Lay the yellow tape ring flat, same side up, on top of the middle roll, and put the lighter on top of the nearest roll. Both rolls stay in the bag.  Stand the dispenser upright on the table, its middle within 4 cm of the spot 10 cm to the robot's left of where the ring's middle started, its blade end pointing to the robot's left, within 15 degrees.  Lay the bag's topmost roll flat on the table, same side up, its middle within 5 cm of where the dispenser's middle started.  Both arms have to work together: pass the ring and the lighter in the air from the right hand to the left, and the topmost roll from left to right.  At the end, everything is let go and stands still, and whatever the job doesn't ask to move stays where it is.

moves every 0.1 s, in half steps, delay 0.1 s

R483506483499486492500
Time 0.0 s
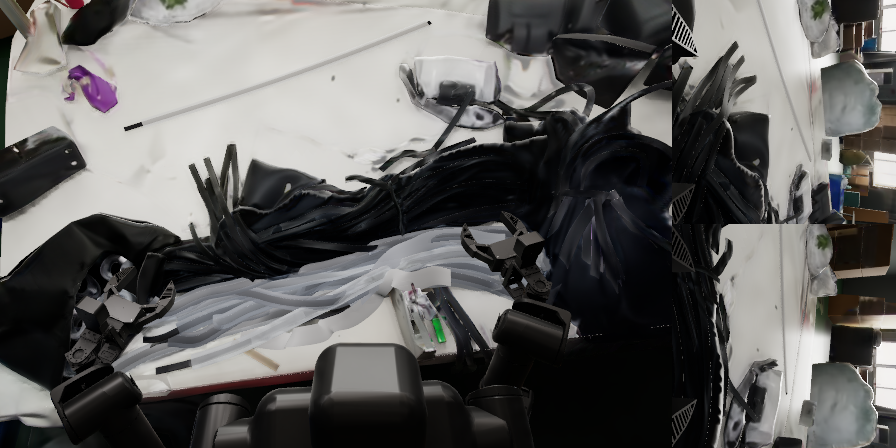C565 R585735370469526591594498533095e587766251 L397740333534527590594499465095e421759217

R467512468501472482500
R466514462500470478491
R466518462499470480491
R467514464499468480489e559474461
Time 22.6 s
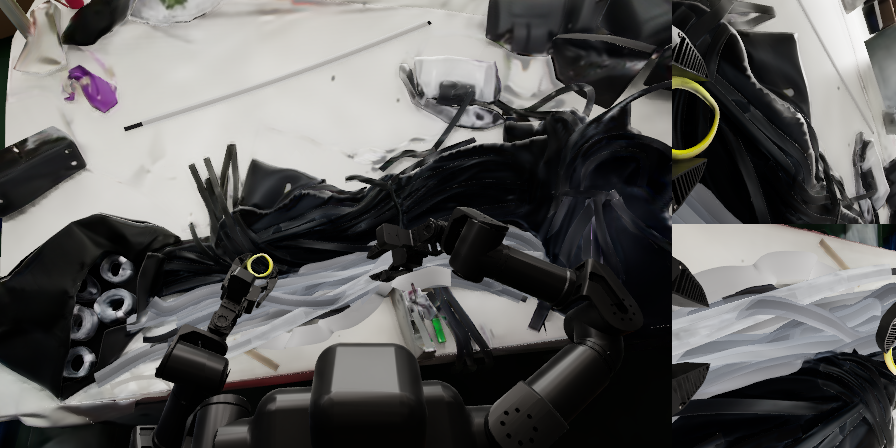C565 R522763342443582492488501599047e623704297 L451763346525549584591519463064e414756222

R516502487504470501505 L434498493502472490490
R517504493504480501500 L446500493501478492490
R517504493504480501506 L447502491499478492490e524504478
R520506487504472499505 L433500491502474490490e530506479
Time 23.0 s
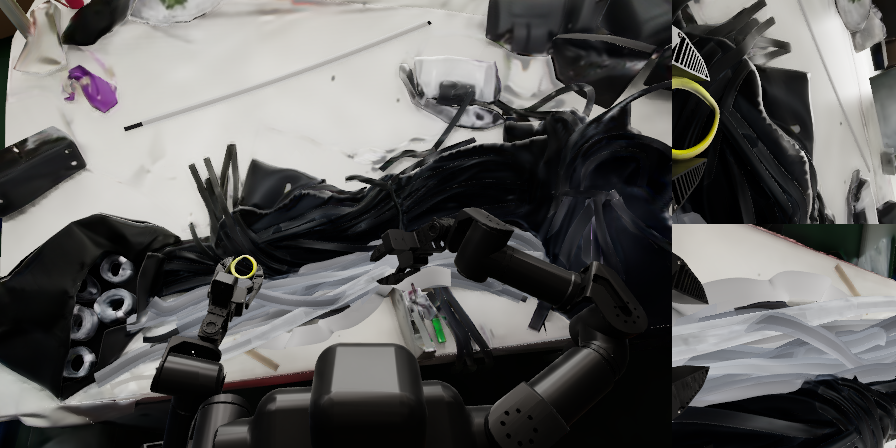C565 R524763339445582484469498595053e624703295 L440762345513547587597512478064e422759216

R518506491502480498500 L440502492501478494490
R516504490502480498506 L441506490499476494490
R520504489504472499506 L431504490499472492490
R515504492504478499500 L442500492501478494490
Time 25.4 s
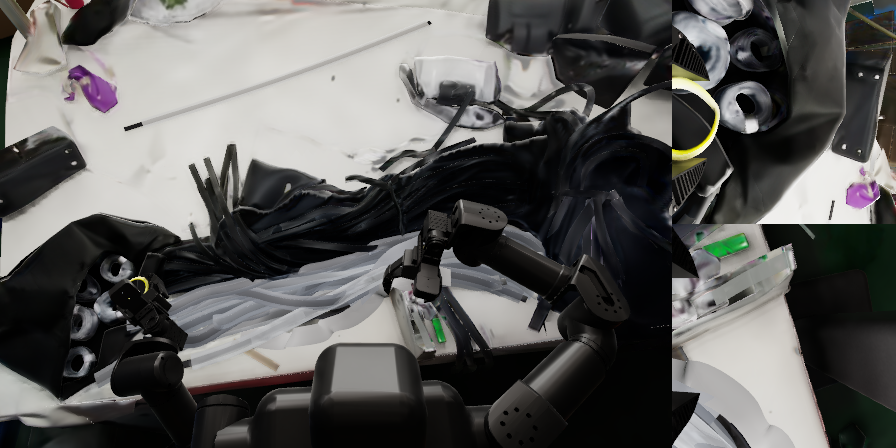C565 R543767322488592463401493515089e620706300 L366772330436554555565499576064e435767231

R518508489505478497500 L445512489498476498490e468492511
R516510487502478498500 L445512487496480499490
R516512488502478498500 L453514490496482497490
R514514488502482498500e495486507 L453506492498482498490
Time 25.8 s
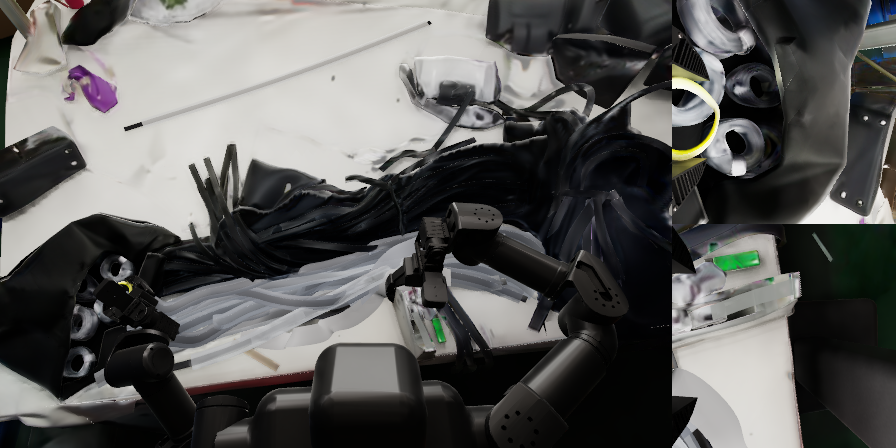C565 R547769320496594465400494498093e619703301 L355775327429556543552500586064e431766234

R512512490502486498500e497480506 L461504491498484498490e476494510
R511506496502492498500 L472502495500490500490e472492495
R509508493500490500500 L488504498
R512510492500488500500 L498506498
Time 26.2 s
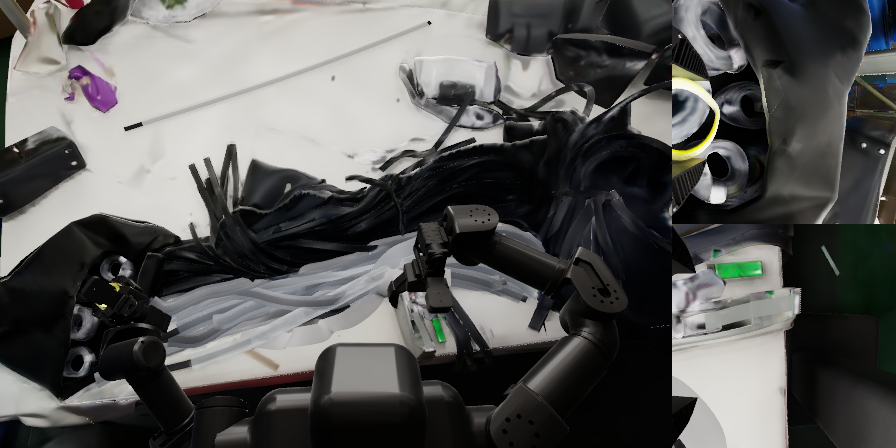C565 R548771318499594466401494489093e618702302 L350775327427557537545500589064e428766236

R512514492500488498500
R509512493500490498500e495484507 Le482492485
R507510493498492500500e495480507 Le479490482
R511506498500494500500 L497502495
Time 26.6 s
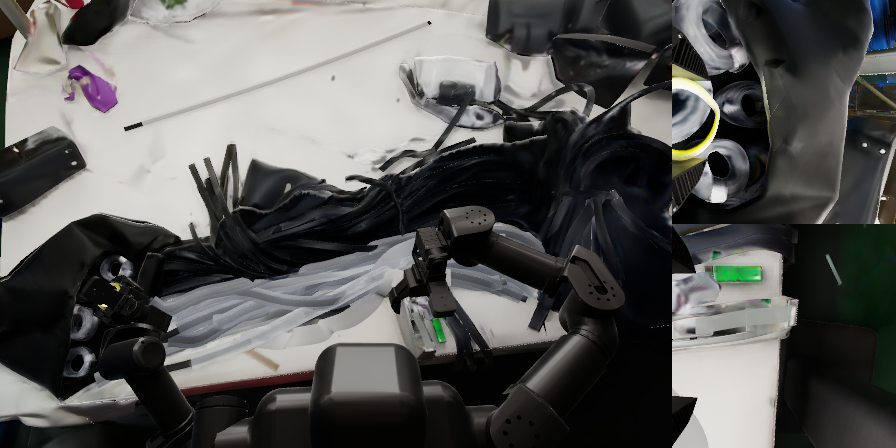C565 R550773316502594465402495481093e617701303 L350775326427557537545500589064e427765235

R509506497500494500500
R509506497500494500500
R507508497500494498500 Le480490485
R503506496e497488504 Le480490485
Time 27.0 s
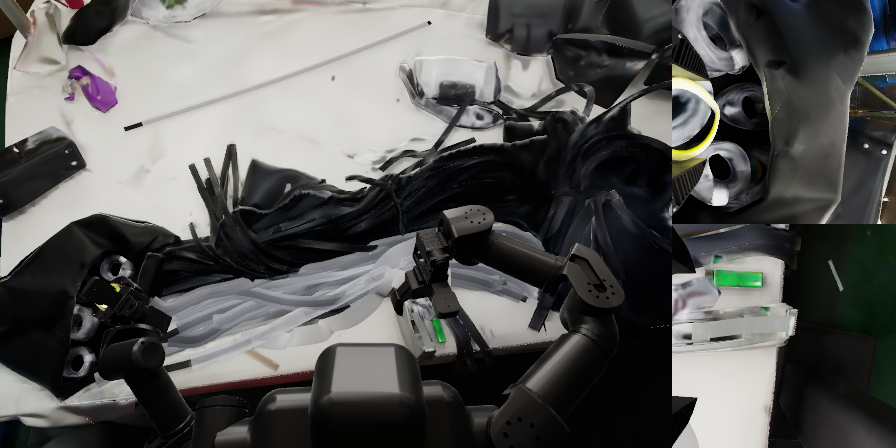C565 R552774316503594466403495477093e617700303 L350775327427557538545499589064e426765234

Re498488502
hold
hold
hold
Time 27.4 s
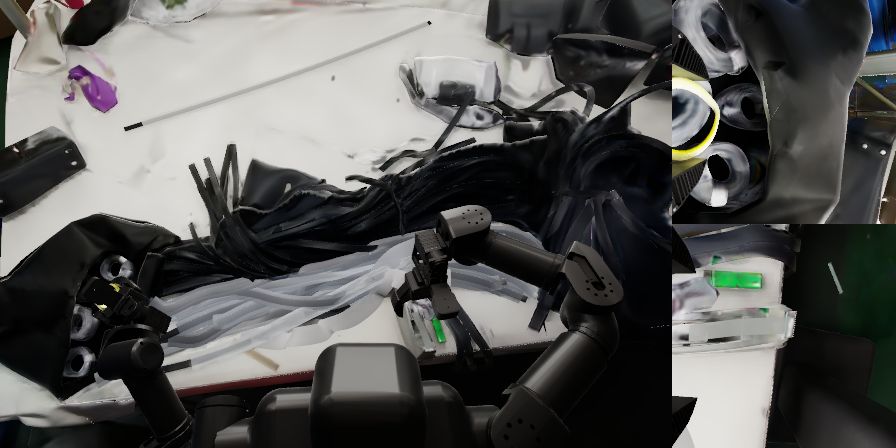C565 R552775316504594465403495477093e617699304 L350775326427557537545500589064e424764233

hold
hold
hold
hold
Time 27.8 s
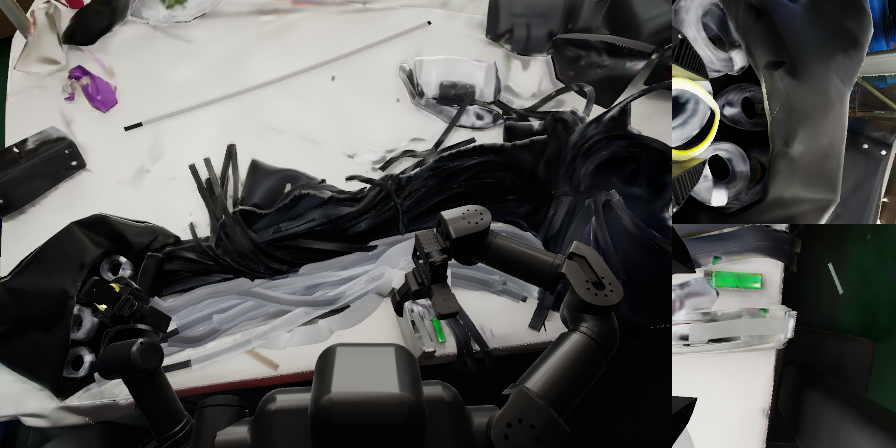C565 R552775316504594465403495477093e616700304 L350775326427557537545500589064e424764232

R504528503 L488528498
R508558503500498500500 L476556496
R508560499 L479562492
R506554499498498500500 L490540496
R506550501 L498520500
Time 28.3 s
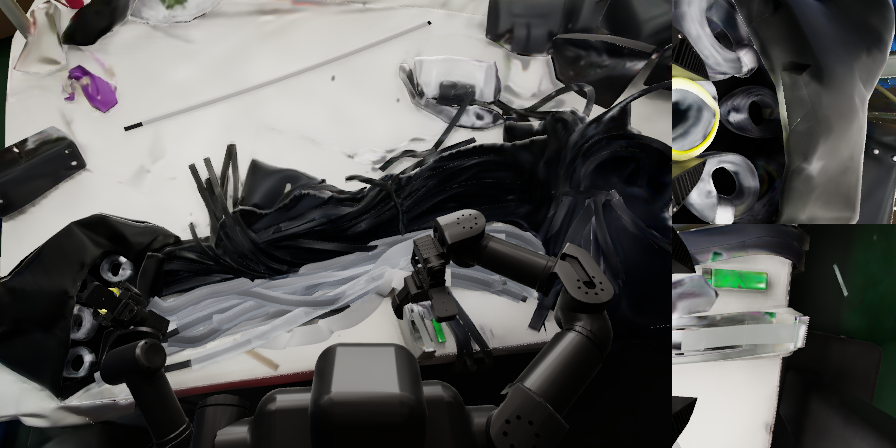C565 R553786317505594466403496475093e615703305 L346785326427557537545500589064e424763229

R504546501498498502500 L500514500e490494488
R504536501 L500512500e488492488
R502526500 L500510498
R500520500 L502510500
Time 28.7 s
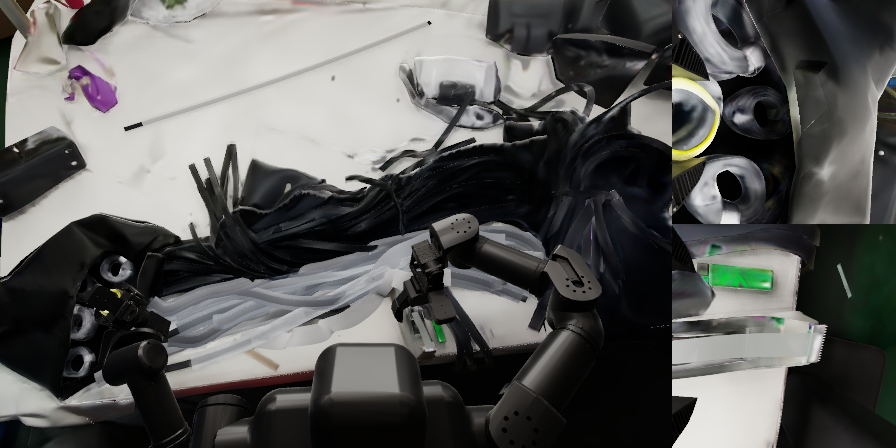C565 R554794317505594466404495473093e613707305 L346787326427557537545500589064e423762227

R500518500 L500508500
R500516500 L500508500
R498512500 L500506500
R494506499500500500484 L502506500
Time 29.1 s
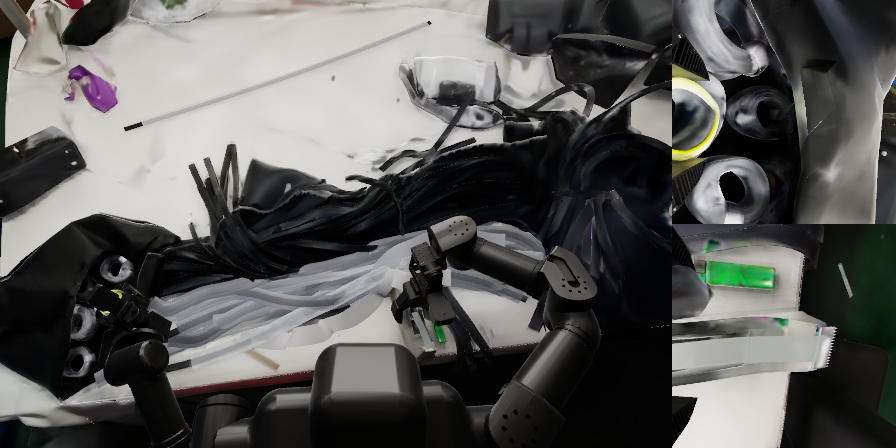C565 R554797316505594465404495473093e612709305 L346788326427557537545500589064e423762227

R490502498500500500484 L502506500e489494492
R488502498500500500486 L502504500e487492492
R488500496500500500494 L498504498
R492500497
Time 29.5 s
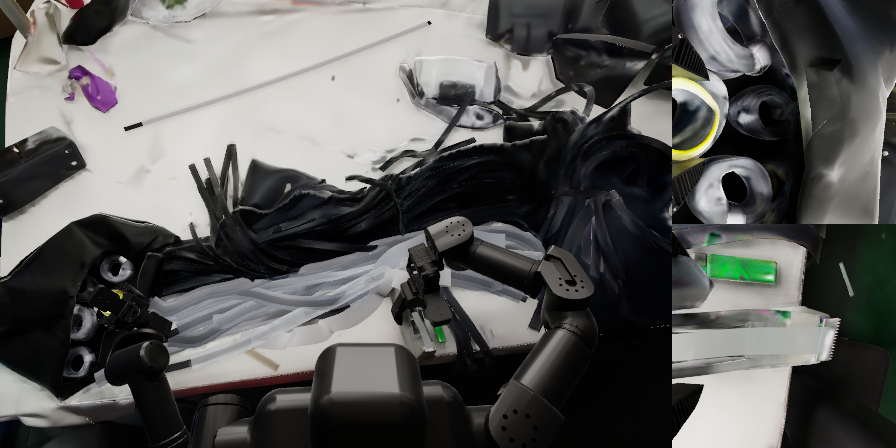C565 R552797316505594466404495473077e612709306 L346789326427557537545500589064e422762226

R496500497500502500460 L500500500500500500514
R498500500500502500460 L500500502500500500513
R500500500500500500460 L500500502500500500510
R504504501500500498460
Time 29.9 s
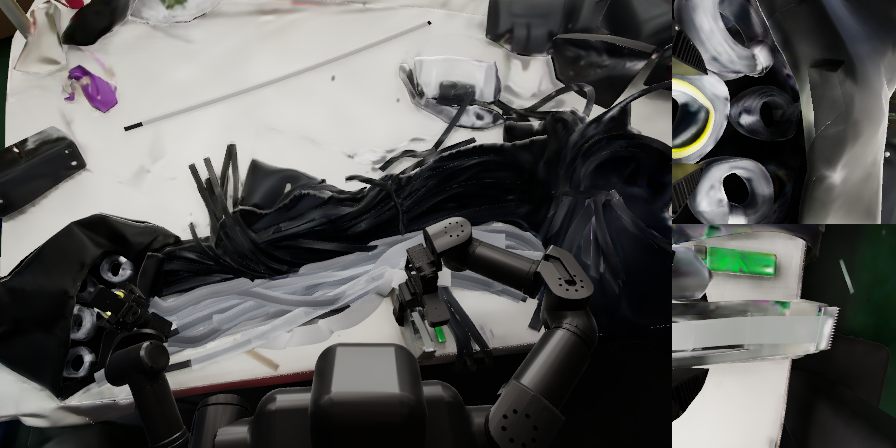C565 R551796316504594466404494474055e611709306 L346790326427557537545500589075e422762226

R504504501500500498460
R504502501500500498460
R504502501
R504502501
R504502501
R504502501
R504502501
R504502501
R504502501
R504502501
R504502501
R504502501
R504502501
R504502501
R504502501
R504502501
R504492501 L515474492
R504482501 L531448487
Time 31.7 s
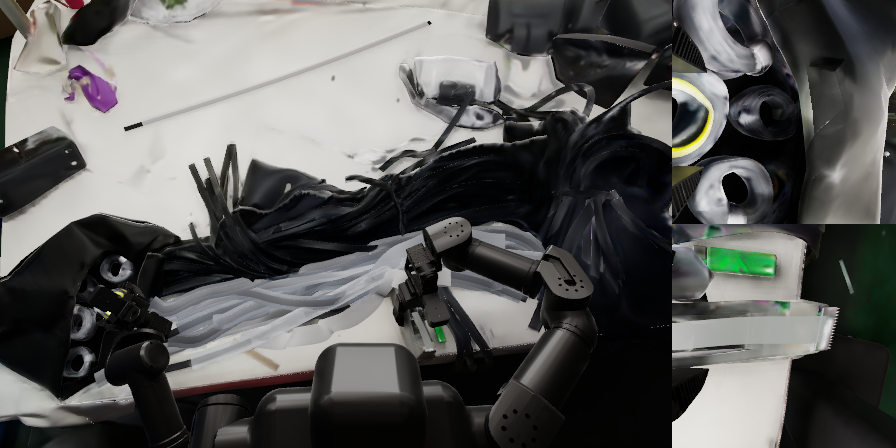C565 R552796316505594466404495473055e612709306 L347788325427558536545501589075e422762226

R500474500 L535434487502502500500
R490474500 L520460491
R474472498499506506490 L528468501502510500500
R468468495499512506490 L549466508502518500500
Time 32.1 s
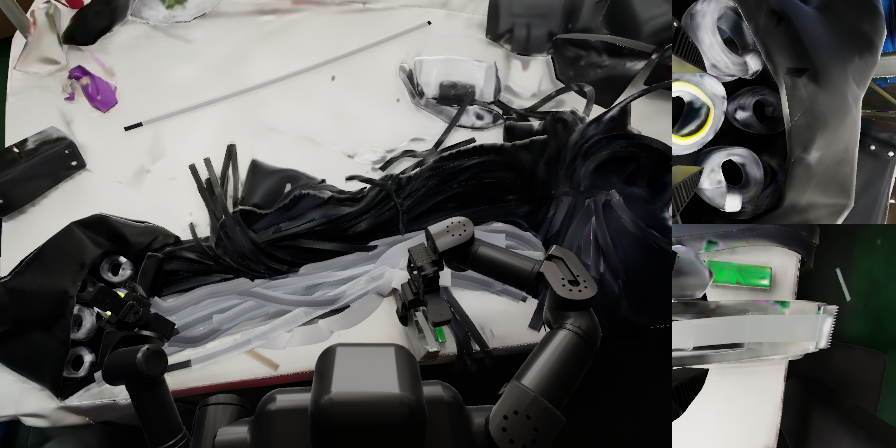C565 R553794316507594466403498475055e613708305 L354778324428557540548500588075e422761224

R465464492501514506490 L555458511502520502500
R459474493501520506490 L558462516502522502500
R451480490501526506490 L559466522502526502500e481484479
R451484488499524506490 L553472521502524502500e481484481
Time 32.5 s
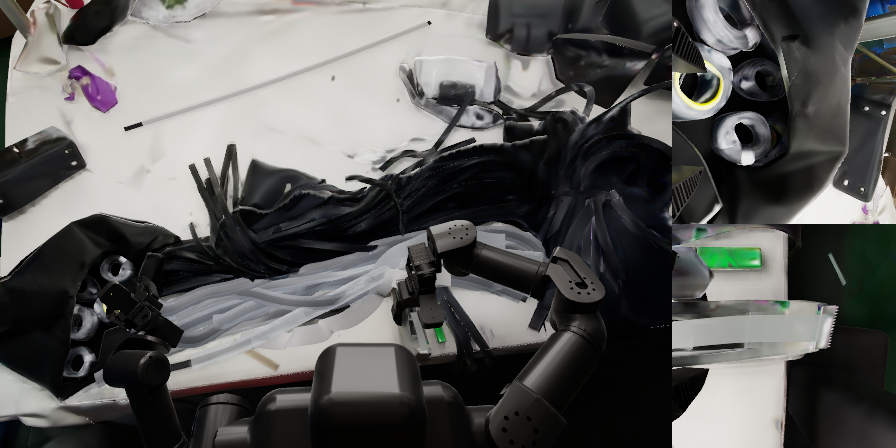C565 R548791314502594466401498490055e615707304 L366770328435556552562499578075e421760221

R450486484499524506490 L556476519502526502500
R448486485501528506490 L563476523502528502500
R454484486499524508490 L554476519500524502500
R452484486499524508490 L558478520500526502500
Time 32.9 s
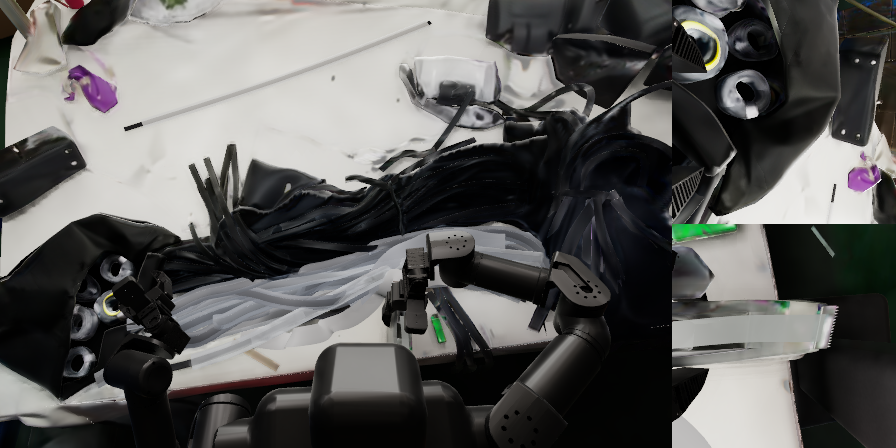C565 R541791311495594466400498509055e617707302 L377766333445555563575500566075e417757218

R447486487501530506490 L563478521502530502500
R456486487501522506490e506512491 L548484514502522500500
R456486485499524506490e506516491 L549488512500524500500
R447486487499532504490 L562486518500532500500
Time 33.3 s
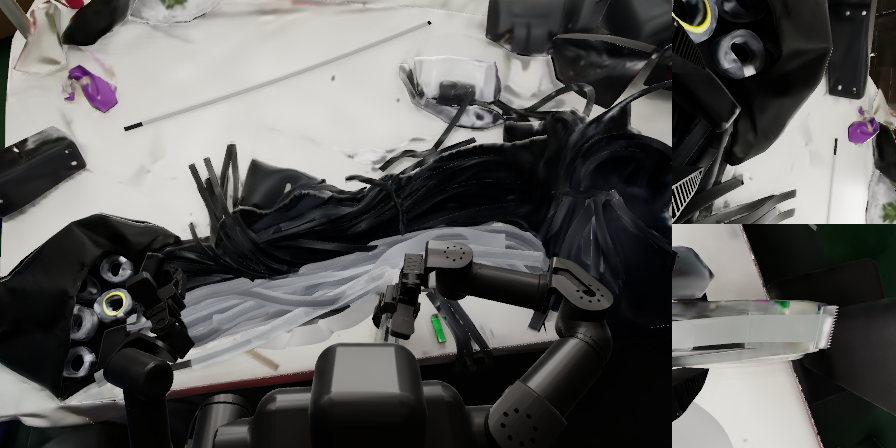C565 R534791310488594468404498529055e618709300 L389762337458554573587499550075e414755217

R458484487501520506490 L541490511500522502500
R456484487501520506490 L541494509500522502494
R449488488501532504490 L559492514500532500494
R440486482501534506490 L564492515498538502492
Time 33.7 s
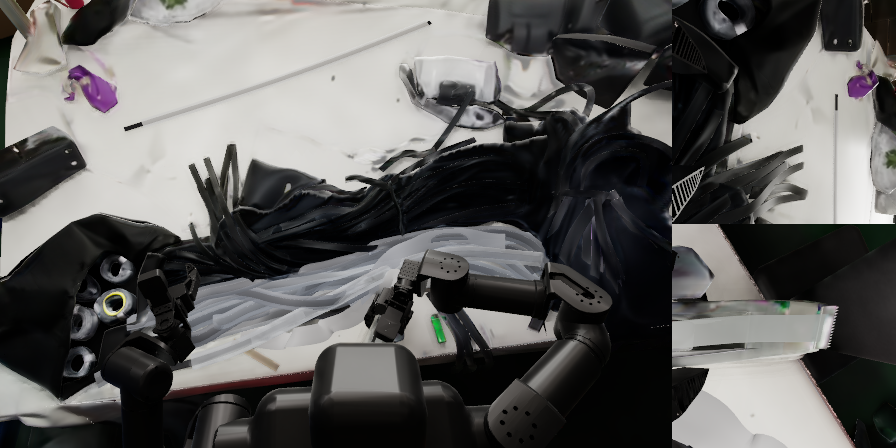C565 R527791308482594472413498549055e617712300 L400760340474554580595500531072e409751216

R439484478501534506490 L563494512498536502494
R440484482501536506490 L561498512500536502493e475480502
R440484482501536506490 L561500510500538502495
R442486482503534505490 L563502509498538500493
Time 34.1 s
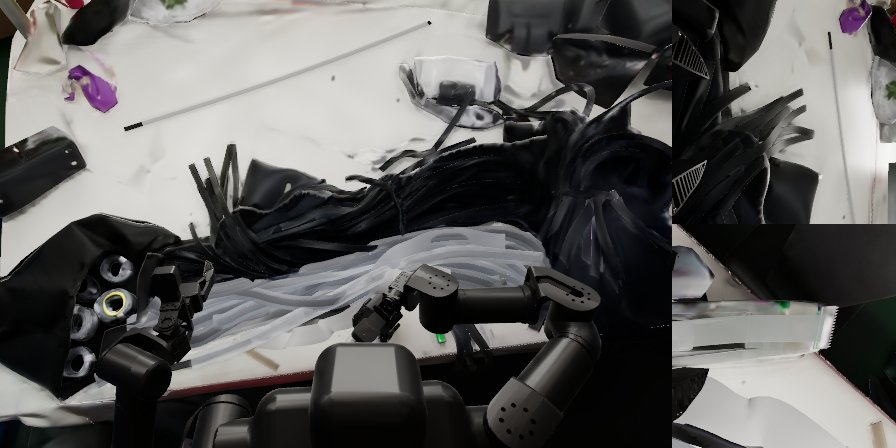C565 R517791304474594478430498572055e613717302 L413759343497554584600501503064e403746217

R440486482503534505490 L561502510498536500495
R439484480501534506490e446562509 L557506510496536501493
R438484482503534507490e437570504 L559506510496536501495
R436484483503536507490 L559504510498536500493
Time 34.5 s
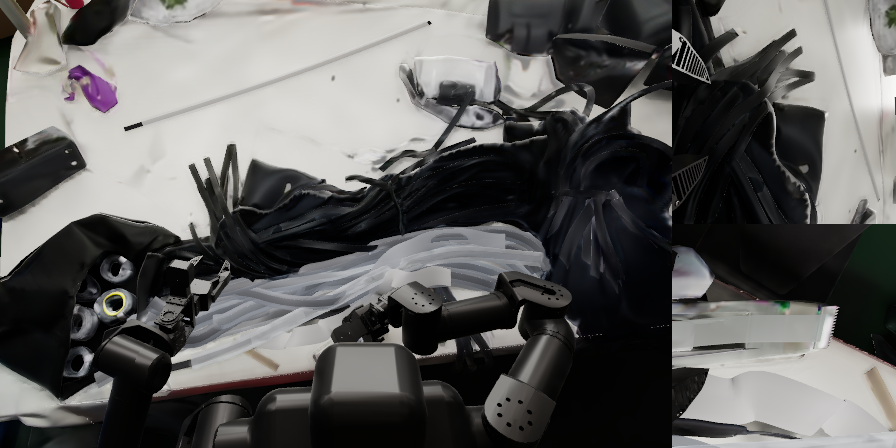C565 R507791301470595487453497588055e603727303 L426760345519556581597501476058e396739220

R436484481501534504490 L559504510498536500495
R438486484498528514490 L559506510498536500493
R459484493503522505490 L536502506500522500495
R465484500507528495490e428434569 L530502505498518500500
